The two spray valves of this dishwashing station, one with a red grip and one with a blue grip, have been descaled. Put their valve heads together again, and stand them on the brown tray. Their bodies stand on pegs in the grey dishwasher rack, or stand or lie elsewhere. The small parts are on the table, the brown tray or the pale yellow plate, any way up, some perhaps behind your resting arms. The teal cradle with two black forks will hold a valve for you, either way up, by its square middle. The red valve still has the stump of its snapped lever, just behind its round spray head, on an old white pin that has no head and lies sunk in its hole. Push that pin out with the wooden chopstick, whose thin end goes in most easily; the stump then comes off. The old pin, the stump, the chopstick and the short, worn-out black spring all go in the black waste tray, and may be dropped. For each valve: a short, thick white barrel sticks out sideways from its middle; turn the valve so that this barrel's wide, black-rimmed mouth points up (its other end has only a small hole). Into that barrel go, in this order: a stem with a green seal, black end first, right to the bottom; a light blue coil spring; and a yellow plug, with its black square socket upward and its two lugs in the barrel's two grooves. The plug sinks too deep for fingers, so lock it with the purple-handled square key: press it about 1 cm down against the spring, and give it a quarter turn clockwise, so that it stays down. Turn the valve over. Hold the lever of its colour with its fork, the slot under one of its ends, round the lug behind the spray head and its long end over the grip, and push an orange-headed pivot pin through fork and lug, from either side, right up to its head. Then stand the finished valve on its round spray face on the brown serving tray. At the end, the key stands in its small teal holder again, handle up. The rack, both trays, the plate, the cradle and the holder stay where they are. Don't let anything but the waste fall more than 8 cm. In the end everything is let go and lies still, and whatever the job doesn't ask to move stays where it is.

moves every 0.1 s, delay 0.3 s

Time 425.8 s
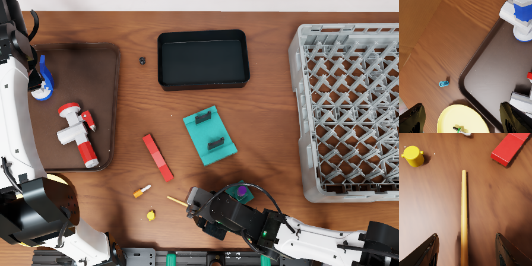C570 R496717280436572528540500592044 L395659333441580509568543560059

L506538498506481479500
L506537499506481479500
L507538499505481479500
L507538499505480479500
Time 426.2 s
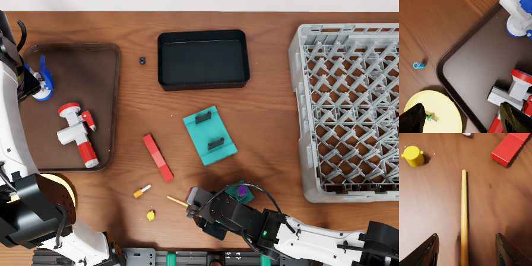C570 R496717280436572528540500592044 L395666330455589508560523577059

L507537500505480479500
L507536500505480478500
L507535501504481478500
L508534501504481478500
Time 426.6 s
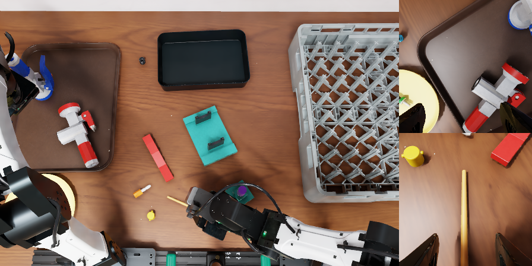C570 R496717280436572528540500592044 L395674328471596506545508589059

L509533502504481479500
L509532502504480479500
L508530501503480478500
L508529501503480478500
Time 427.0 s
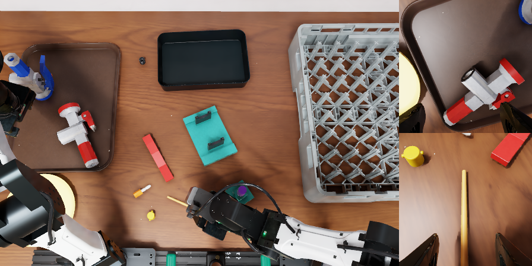C570 R496717280436572528540500592044 L396682326489599507524496597059

L508528501503480478500
L508527501503480478500
L507526501503480478500
L506525501503480478500
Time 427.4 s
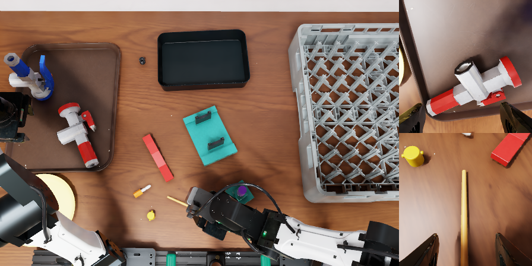C570 R496717280436572528540500592044 L396689324508599511498489599059

L507524502503481477500
L508523502503481477500
L510524504503483479500
L512523506503486481500
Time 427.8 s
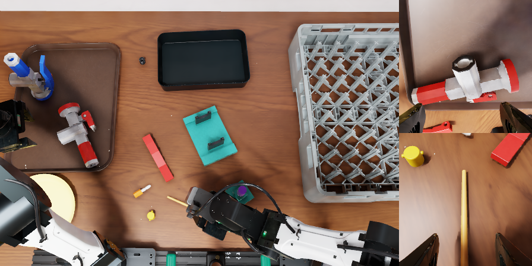C570 R496717280436572528540500592044 L396694322523596518474488596059

L512520507502490485500
L512518507501494489500
L510517507500497492500
L510517506500499494500
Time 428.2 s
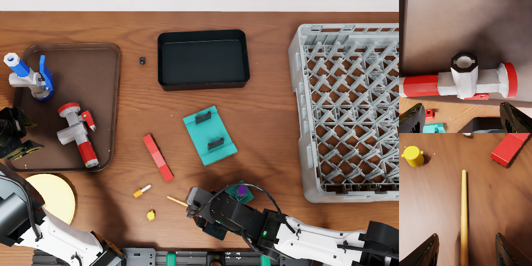C570 R496717280436572528540500592044 L398699322534590526457491590059

L511517506500501495500
L512517506499502495500
L511517506499502496500
L511515506499502496500
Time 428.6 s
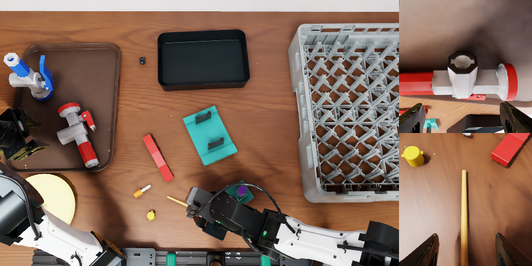C570 R496717280436572528540500592044 L399702323536589528453491588059

L510513504499502496500
L508512504499502496500
L508512504500502496500
L508511504500502496500
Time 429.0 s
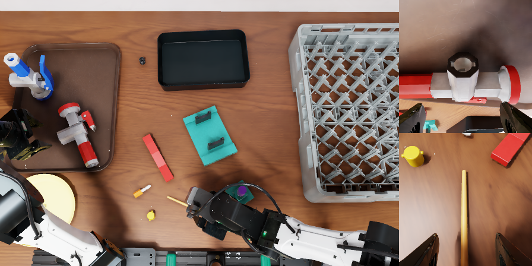C570 R496717280436572528540500592044 L400703324536589528453492588058

L508511503500502496500
L507509503499502497500
L505505502
L502501502
hold
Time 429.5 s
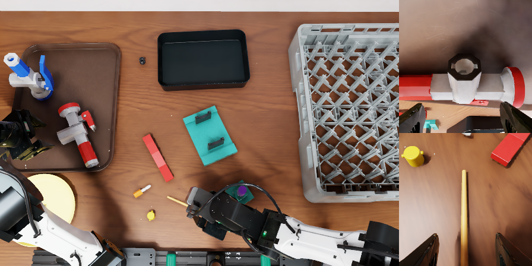C570 R496717280436572528540500592044 L401705324538588527454493588058

hold
hold
R497504501 L501505502
R494507502 L504511504501500500500
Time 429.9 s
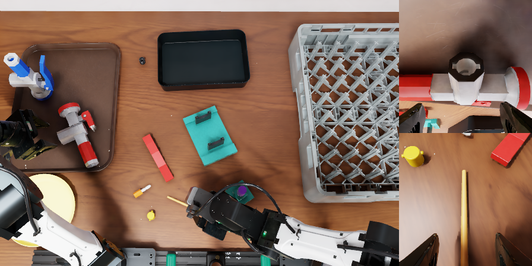C570 R496717280436572528540500592044 L402706324540588526454494589058

R493511502 L507515504
R494514502498500497500 L510517502
R492512502 L509517503
R491511503 L509516503
R492512503 L509515503499499499500
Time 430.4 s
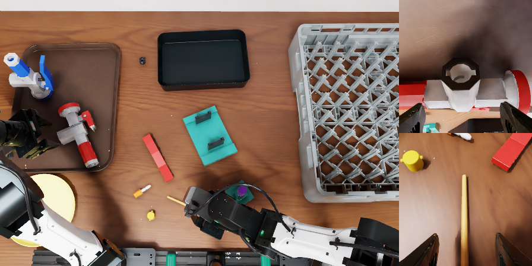C570 R495718281435571528539500592044 L403709326539588528455491589058

R494512502 L508513502
R495511501 L506511501
R497508500 L504507499
R497508500 L504507499
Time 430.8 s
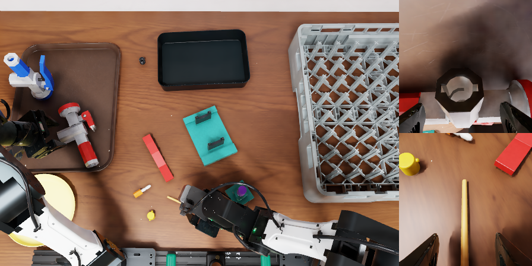C570 R492720282435571528539500592044 L405714328539588528456491589058

R496508501 L504507501
R496509501 L505508501
R496510501 L505509501
R497508500 L504507500
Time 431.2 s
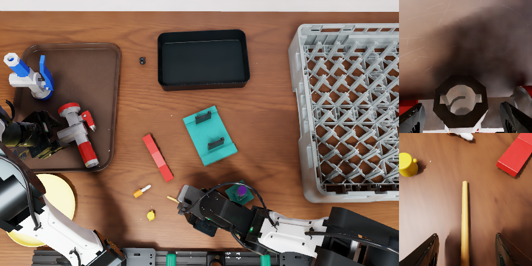C570 R490721282435571528539500592044 L406717329539588528456491589058

R499507500 L503504499
R499506500 L502502498
R500506500 L501501499
R500506500
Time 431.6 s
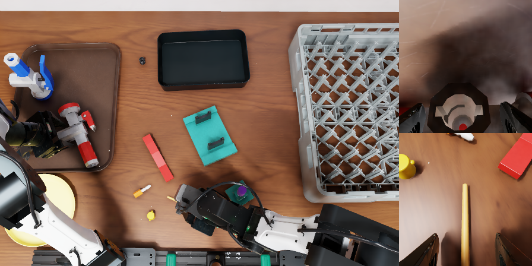C570 R490722283435571528539500592044 L407719329539588528456491589058

R500506500
R500505500
R500502500
hold
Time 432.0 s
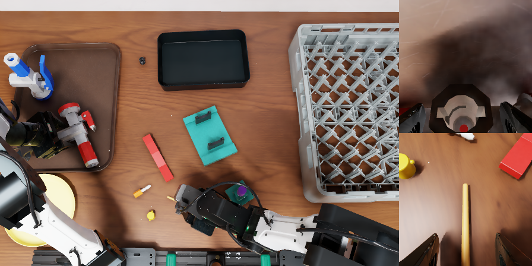C570 R490723283436572527539500592044 L407719329539588528455492589058

hold
R500501500500500501460 L501501499500500499460
R500501500500500501460 L501500499501500499460
R501502499500500500482 L500500499501500500463
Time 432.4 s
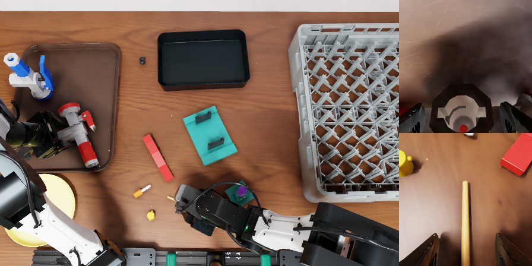C570 R490724283436572527540500592044 L407719329539588528455492589058

R503502498500500499495 L500500500501500500464
R502502499500500499495 L499500499500500500464
R503502499500500499495 L499500499500500500464
R503502499
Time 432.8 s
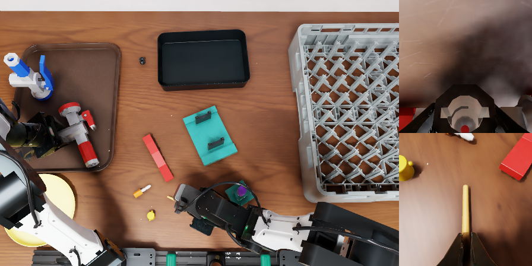C570 R489723283435571528540500592006 L408719329540587528455492589037

R502502499
R502502499
R502502499
R502502499
R502502499
R502502499
R502502499
R502502499
R502502499
R502502499
R502502499
R502502499
R502502499
R502502499 L497487504502501502490
R502502499 L493475508504501504490
R502502499 L493464510505501504490
R501501499 L494453510506501505490
L499443518510504509490
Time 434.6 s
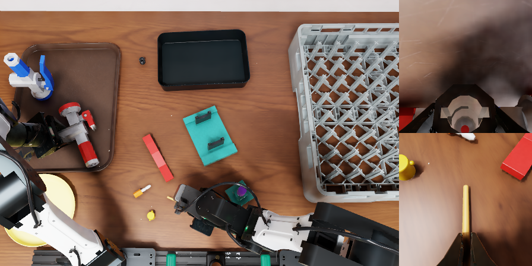C570 R489723283435571528539500592006 L408719329540587528455493589037

L504437526515507513490
L509439529516509514490
L517445529516512514490
L521451528516513515490
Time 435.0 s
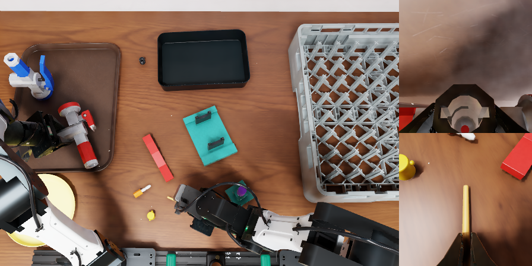C570 R489723283435571528539500592006 L410713328540588526456494590037

L517458524515511513490
L520460524515511513490
L524464523515513513490
L519470517512510511490
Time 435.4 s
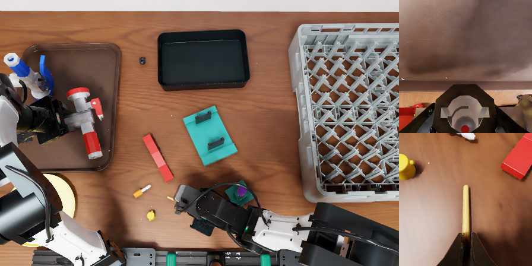C570 R489723283435571528539500592006 L419701335534589531472478593037

R500485503500501501495 L521470517513511511490
R500470505500501502495 L521469520514511512490
R496465507501502504495 L518470519514509512490
R487456519500507510495 L521468519514510512490
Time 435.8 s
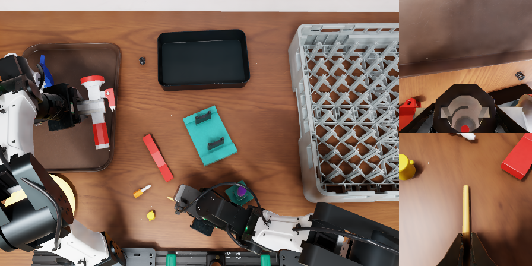C570 R490723282436572527539500592006 L426696340530589535486468594037

R479447530499512515495 L521468519515511512490
R476443535500514517495 L519469519514510512490
R476443539499516519495 L522465521516511512490
R480446542497518518495 L524462524518512514490
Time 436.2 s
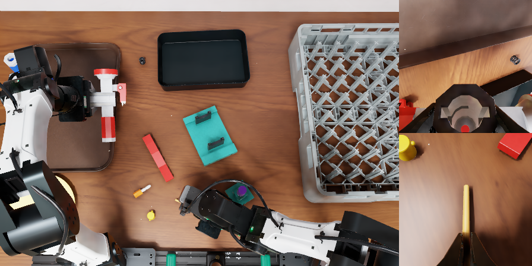C570 R494720282441577526542501591006 L433693345526588540499459591037

R483453537498515516495 L518463522517510512490
R482454538498516517495 L520463523517511512490
R484457541497517517495 L522462527518512514490
R485460537498515516495 L518463526517510512490
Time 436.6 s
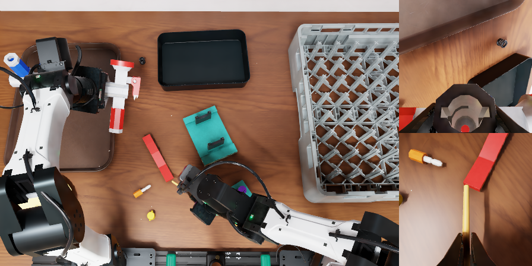C570 R491711292439572533557511581006 L443689352522585547518449584037

R487464540497516516495 L523464527517511513490
R489468544496518516495 L524464532519512514490
R489471539497515514495 L517466529516509512490
R490468541498516516495 L520466530516510512490
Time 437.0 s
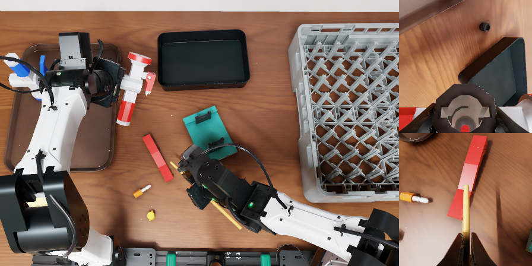C570 R490705300438568539568520571006 L451687356521583551533445576037

R491465546498517518495 L523465534519512513490
R491467540500514516495 L517465531518509511490
R493468542499515517495 L522464530518511512490
R495468546498517518495 L525463533519512513490
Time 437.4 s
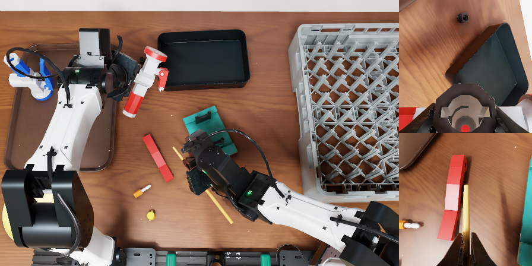C570 R490703308440566544575529559006 L458686361519580556547442567037

R499468555498520520495 L531461539522514515490
R501467557498521521495 L535461538523515516490
R504471556498521522495 L534463538523515516490
R506473557498521522495 L533464537523515517490
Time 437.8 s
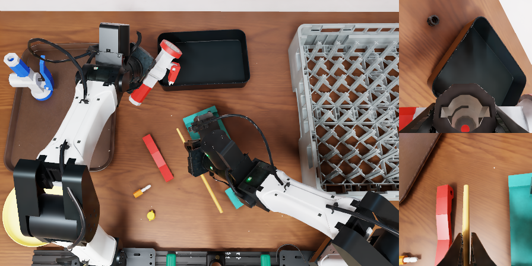C570 R491700319441562552580541543006 L466684367519576562562441552037

R503475542499515517495 L520465530518510512490
R504475542500515518495 L521464530519510512490
R505472547502516521495 L526462534521512513490
R510473555501519524495 L533466537523514515490
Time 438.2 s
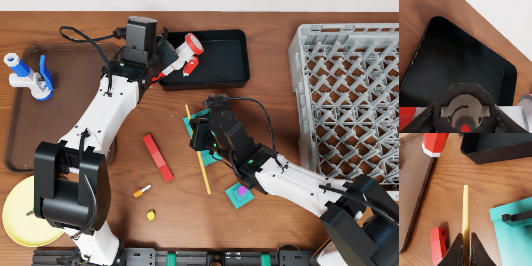C570 R494699333444557561580555523006 L479684375522569569577445531037

R514476555500519525495 L538472534522516516490
R516480553500518524495 L536478531521516515490
R518484551501518524495 L533480531520515515490
R513485541502514519495 L524476527518511512490
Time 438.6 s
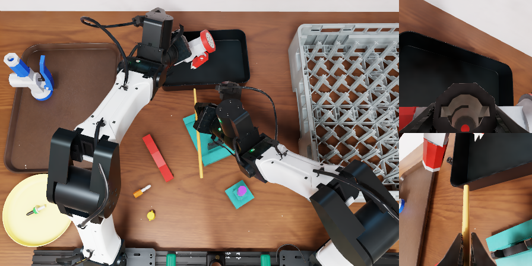C570 R498697344447549569573568508006 L488684382525563573587452512037

R512490537501511515495 L519477525517508509490
R511490535503509513495 L515476523516506506490
R512489535504508511495 L513477523515505504490
R511490531504507509495 L512478521514504503490
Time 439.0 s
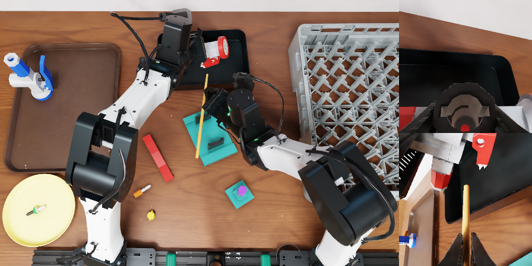C570 R504701356451543576559581491006 L498692387529560575593465491037

R508488528504506508495 L512475519513503502490
R505484526506505508495 L511472517512502501490
R503482525506503506495 L509468516511501500490
R503481525506502504495 L508466515511500499490
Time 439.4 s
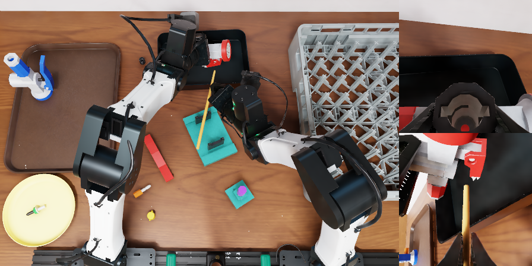C570 R508704361455543578553583485006 L500696390531557576594470485037

R502480525506501503495 L506464515511499499490
R503482524506501502495 L506464515510499499490
R503484523506500501495 L506465514510499498490
R502485522506500501495 L505464515510499498490
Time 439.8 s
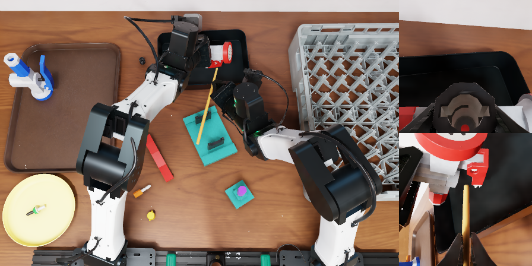C570 R509705365456542579551585484006 L501697390531557576594472482037

R501483520506500501495 L504468513508499498490
R501482517506500501495 L502475509506499499490
R501481516507500501495 L501486504504499500490
R501480516507500501495 L500493501
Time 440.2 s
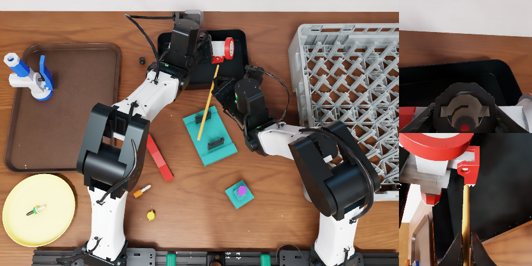C570 R510706367456542579550585483006 L502694392532553578594472481037

R501480516507500501495 L500495500
R501480516507500501495 L500496500
R501484513506500501495 L500496500
R500490508504500501495 L500496500
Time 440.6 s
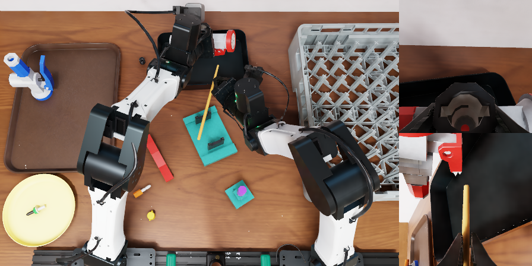C570 R510706367456542579551585483006 L503690394531550581594473481037

R499495504 L500496500
R499499502 L500496500
L500496500
L500496500
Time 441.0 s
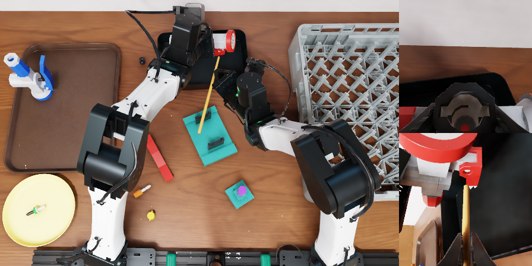C570 R510702371456538581550586487006 L503690394531550581594473481037

L500496500
L500496500
L500496500
L500496500
L500496500
L500496500
L500497500
L500497500
L500497500
L500497500
L500498500
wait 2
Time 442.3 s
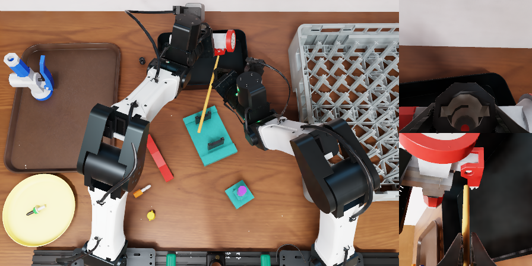C570 R510702371455537581550586488006 L503690394531550581594473481037

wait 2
R501500503
R502500506
R502500507
R501501507
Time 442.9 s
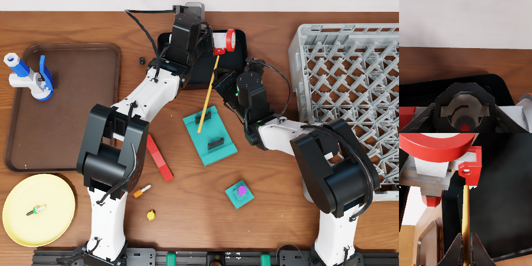C570 R510702371456537581550586488006 L503689394531550581594473481037

R500502505
R500504502
R500505499
R500504498
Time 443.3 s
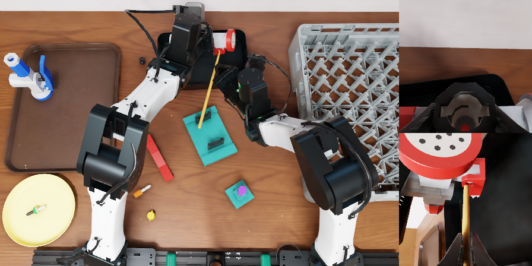C570 R511701374456536582549587489006 L503689394531550581594473481037

R499504498
R499504498
R500504498
R500503499
hold
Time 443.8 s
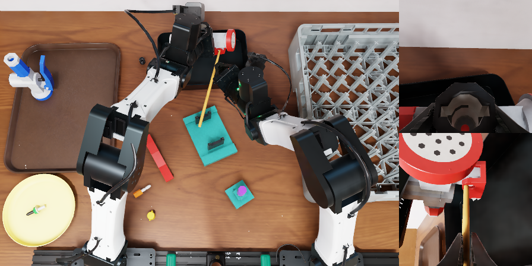C570 R511701375456536582549586488006 L503689394531550581594473481037

hold
hold
hold
R500500501
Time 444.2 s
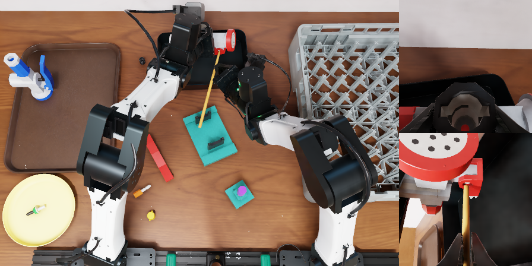C570 R511702374455537581549586488006 L503689394531550581594473481037

R499501502
R499500503
R500500504
R501500503
R501500502
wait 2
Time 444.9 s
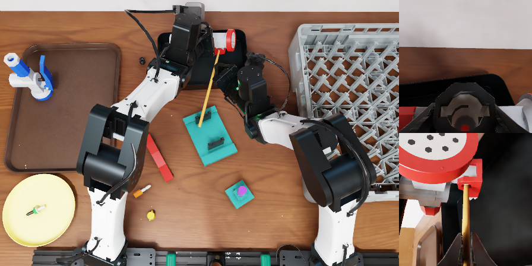C570 R511702375456537581549586488006 L503689394531550581594473481037

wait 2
R500499502
R500499503500499500495
R501499506
R502499508
R503499509
R503499509
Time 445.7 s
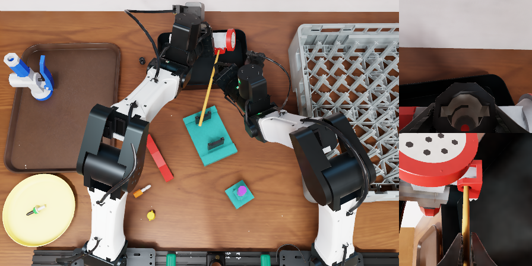C570 R510702376455538581550586488006 L502689394531549581594473481037

R503499508
R503499508
R502500507
R501499507
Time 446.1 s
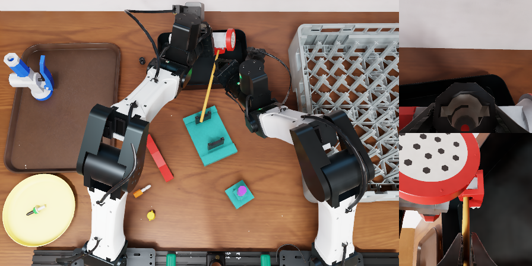C570 R511702379455538581549586488006 L502689394531549581594473481037

R500499504
R500499502
hold
hold
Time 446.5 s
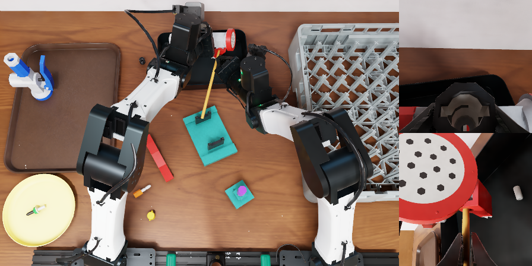C570 R512702381455538581550586488006 L502689394531549581594473481037

R497498492
R495497486
R495497483
R495498480
R494498478
R495498480
